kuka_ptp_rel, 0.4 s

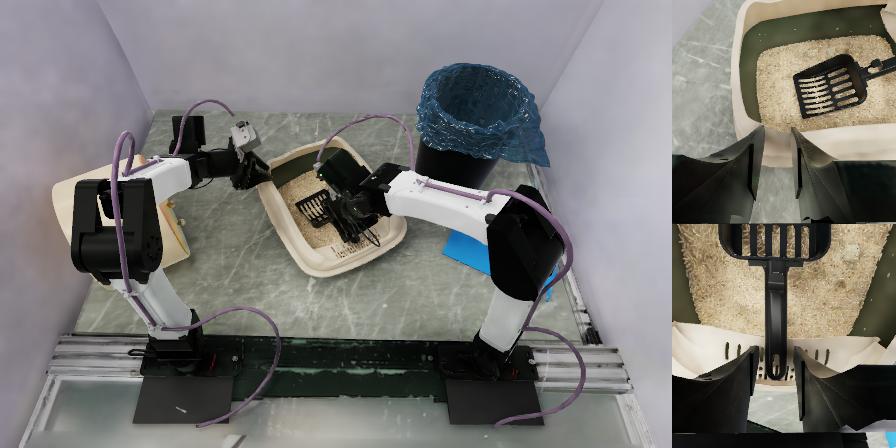R joints 50 102 77 -41 9 12, 268 -21 90, 37 20 -91, 58 -82 5, 37. L joints 1 98 60 -6 59 44, 403 178 134, 40 -85 -35, -91 -40 -8, 26. Camera -196 20 848, 54 -1 -84, 1 -100 2

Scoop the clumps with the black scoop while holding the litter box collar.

R: PTP_REL {A1 0.63, A2 -2.93, A3 5.42, A4 -8.75, A5 0.24, A6 0.52}
R: GRIP(49.3)
L: PTP_REL {A1 -0.24, A2 -6.26, A3 2.18, A4 -6.09, A5 -1.51, A6 -2.60}
L: GRIP(52.0)
